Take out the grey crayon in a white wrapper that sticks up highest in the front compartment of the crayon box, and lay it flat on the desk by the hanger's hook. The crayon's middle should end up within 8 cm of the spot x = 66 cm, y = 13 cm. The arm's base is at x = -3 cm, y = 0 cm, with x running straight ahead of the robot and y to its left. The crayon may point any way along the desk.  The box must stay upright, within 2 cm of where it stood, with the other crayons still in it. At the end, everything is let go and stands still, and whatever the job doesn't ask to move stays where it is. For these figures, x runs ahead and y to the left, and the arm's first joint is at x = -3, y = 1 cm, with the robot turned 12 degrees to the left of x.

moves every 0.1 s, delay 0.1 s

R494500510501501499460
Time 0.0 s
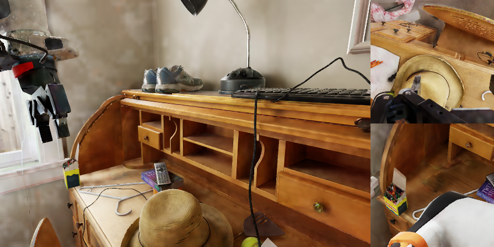C511 R437532358523596485424528559084e330441295

R488500519502501499460
R480501531504502498460
R474501540505503498460
R472502544506503498460
R479501532505503498461
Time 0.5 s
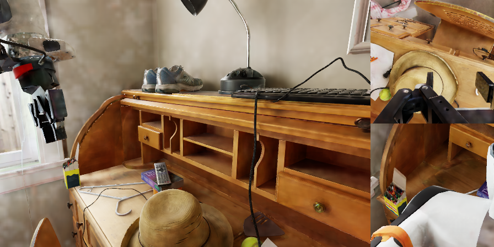C511 R430532368525596487425528560046e329441295

R480502532506503498470
R479502533506503499479
R476503539507504499488
R481502531505503499500
R480504533505503499500
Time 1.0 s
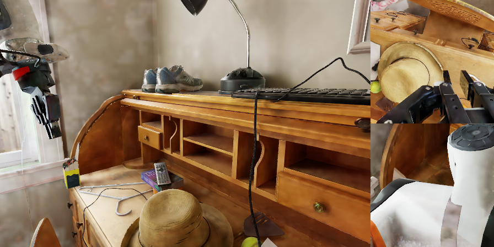C511 R422533380527596492427526563016e329441296

R480504535506504499500
R477505541507504499500
R482504532505503499500
R481504534505503499500
R480504537506503499500
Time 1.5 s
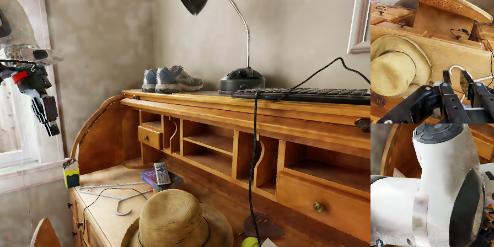C511 R415534391529596496429524566016e329441299

R478504543507504499500
R483503534505503500500
R482504536505503500500
R482504539505504500500
R479505544506504500500
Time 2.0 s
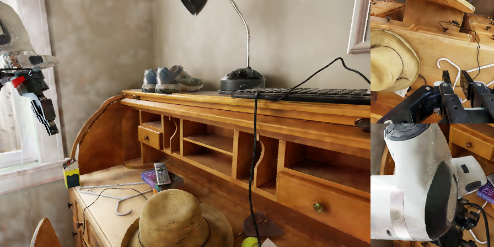C511 R408536403531595501431522569016e331441302

R483504536505503500500
R483505537505503500500
R483506539505503499500
R481507544506504499500
R486505536504503499500
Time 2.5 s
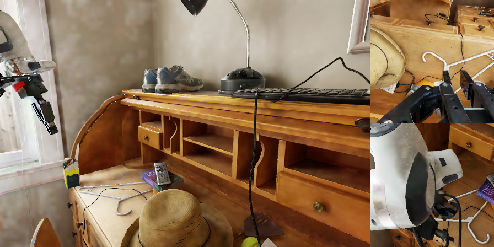C511 R400539415531595506433518572016e333441307

R486507537504503499500
R486507539505503498500
R483509544506503498500
R486507535504502498500
R485509537504502499500
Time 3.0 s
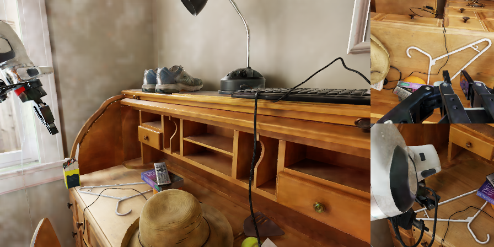C511 R392543427533594510434515574016e336441314

R485510539505503499500
R483512545506503499500
R487509536505503499500
R486511537505503499500
R486513539505503499500
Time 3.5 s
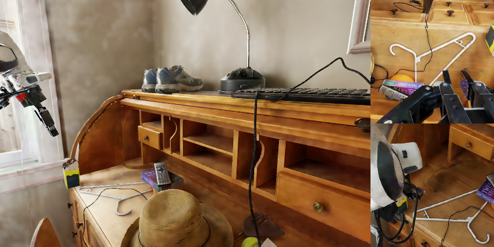C511 R386547438534593514436512576016e341442321

R483515544506503499500
R486512536504502499500
R486515537505502500500
R485516540505503499500
R483519544506503499500
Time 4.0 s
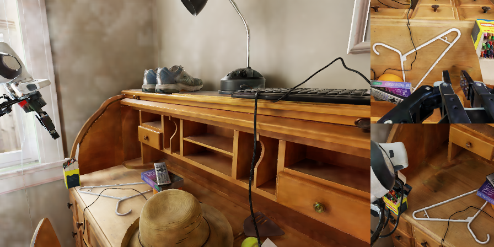C511 R380553449536592518438508578016e346445330

R486515536505502500500
R486519536505502500500
R487521537506503500500
R485523541507503499500
R484529542507503499500
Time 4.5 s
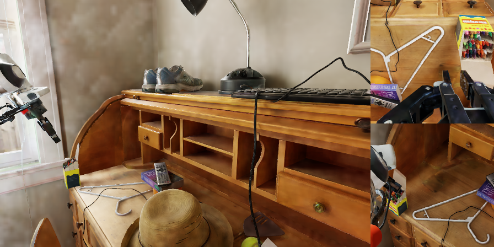C511 R374560460537590523440504580016e350450340

R484532542506503499500
R488530538505503500500
R491530534504502500500
R494527530503501500500
R496524526
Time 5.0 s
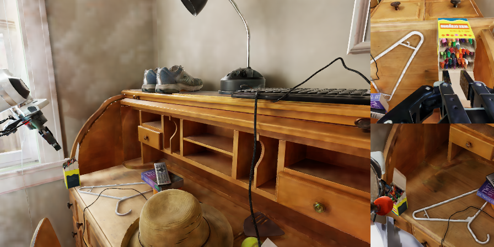C511 R368572470538589525442501581016e353456351

R497520523
R498512519
R499510516
R500508514
R501508512
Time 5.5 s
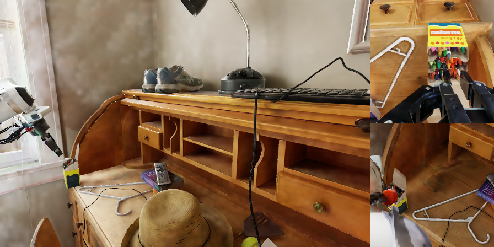C511 R366578474537589526442501581016e354461357

R501508511
R500508511
R500508511
R500507511
R501505510
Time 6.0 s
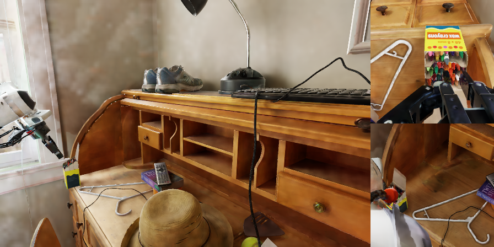C511 R366582475537589525442501581016e354463359

R501502509
R502500508
R502498508
R502498507
R501499506
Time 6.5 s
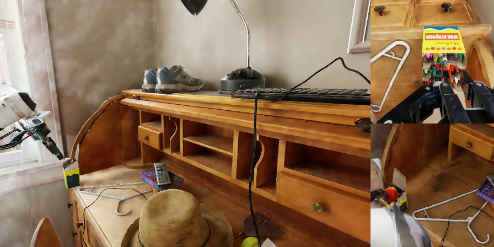C511 R366582477538589526442501581016e354464360

R501500504
R500500502
hold
hold
hold
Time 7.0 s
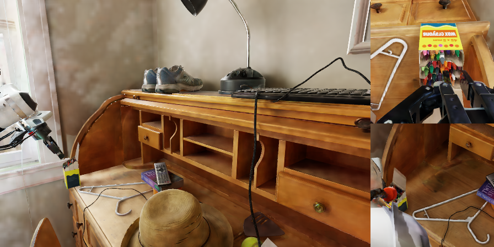C511 R366582478538588527442500582016e354465361

hold
R505505498
R509511496
R509516496
R507519496
R503517496
R500514497
R499511498
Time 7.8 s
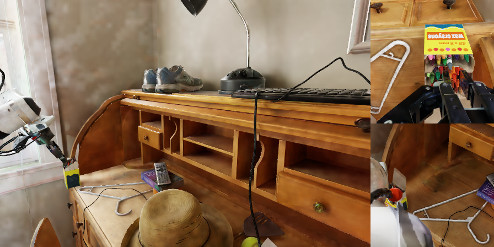C511 R369588477538588527442500581016e355467362

R499508499
R499507499
R500507500
R500507500
R500506500
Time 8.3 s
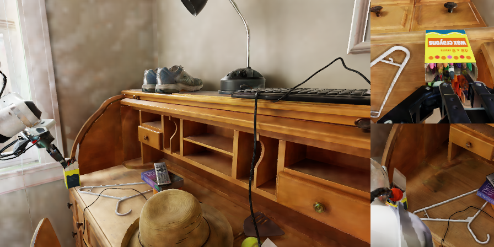C511 R369591477538588527442500581016e356468363

R500504500
R500502501
hold
hold
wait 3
R500500500500500500484
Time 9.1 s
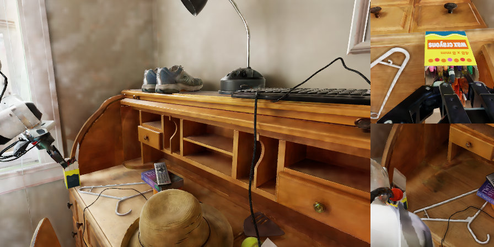C511 R369592477538588527442500581016e356469364

R500500500500500500484
R500500500500500500486
R500500500500500500494
R500500500500500500495
R500500500500500500495
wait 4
R499498495
R498496491
R499490489501500501495
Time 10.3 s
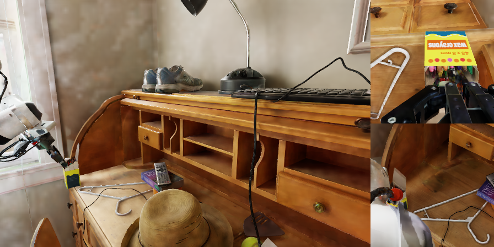C511 R369592477538588527442500582005e355468363

R499484487
R500476486502500501495
R501468485502500502495
R502464484
R501462483
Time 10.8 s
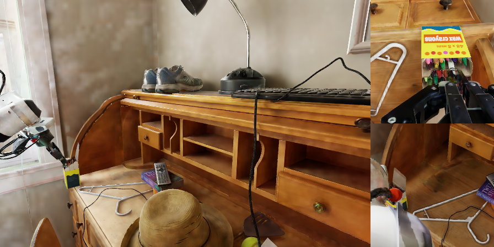C511 R369586478537588531442496581005e355466361

R500462483
R498462483
R499463482497499500495
R499463481496499500495
R500464481495499499495
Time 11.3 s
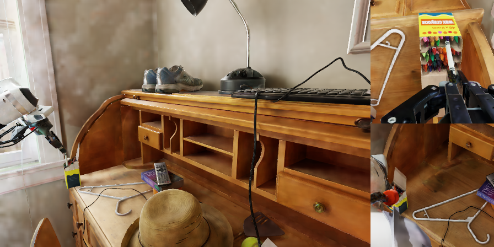C511 R368574478536587533443493582005e354460355

R500463481495499499495
R500474481495499499495
R500484481495499500495
R500494480495499500495
R500499481495499500495
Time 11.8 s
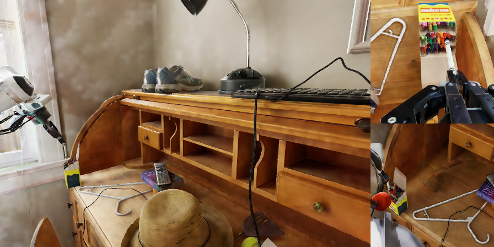C511 R368564478537587533443493582005e352456351

R500500482495499500495
R500498483495499500495
R500497486496499500495
R500496490
R500497494
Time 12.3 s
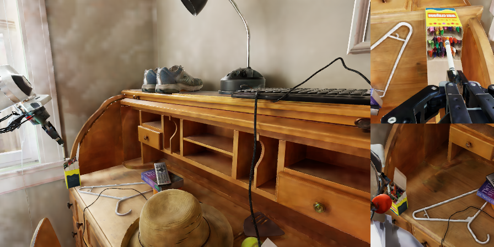C511 R369565474536588530442496581005e352455350

R500499497
hold
R500501502
R500501503
R500501503
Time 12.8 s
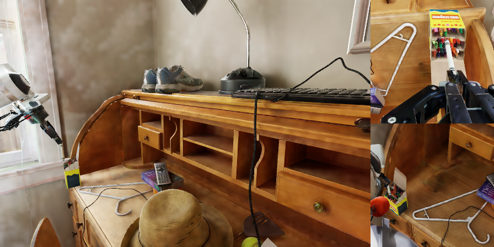C511 R369564473537588529442497581005e352455348

R500501503
R500501503
R500501503
R500501503
R500501503
R500501503
R500501503
R500501503
R500501503
R500501502
R500501502
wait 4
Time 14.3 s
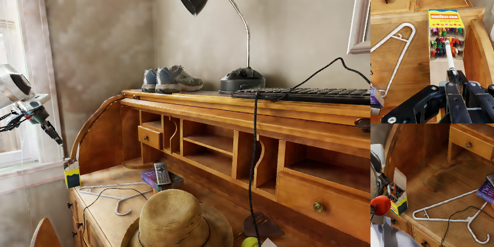C511 R369564474536588529442497581005e352455349

hold
R504499495498496498495
R508499490496493495495
R515499482493487491495
R522499475490484488495
R528500470488481486495
R531498467487480485495
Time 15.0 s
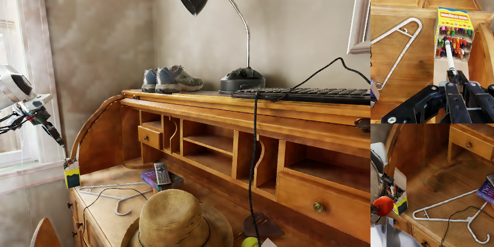C511 R373566471539588527431508572005e353455348

R532498466486480485495
R532498466486479485495
R532500468486479485495
R532501469485479485495
R532502470485480486495
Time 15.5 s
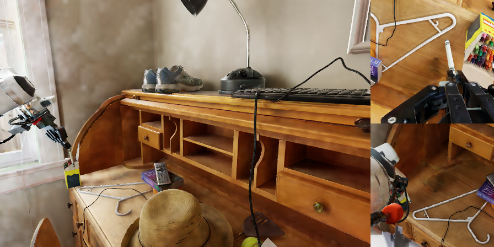C511 R384568463546586523418531549005e354453346

R531503471484480486495
R532503473484480486495
R532504474484480486495
R531505475483480487495
R531507476483480487495
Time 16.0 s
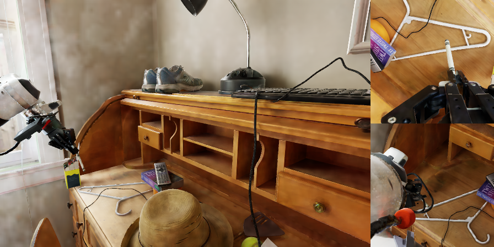C511 R395571456554582518416550520005e356454346

R531509478482480488495
R531511480482480488495
R531513482481481489495
R530514483481481489495
R530515484481481490495
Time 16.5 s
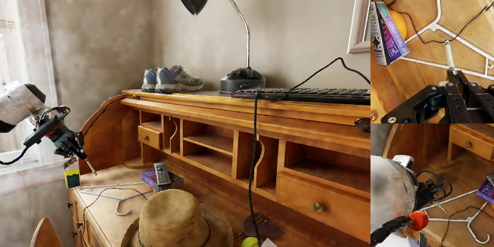C511 R406575450561578513423562488005e358455346

R530515486481481490495
R531515488481482490495
R531515489480482490495
R531516491480482490495
R531516493480482490495
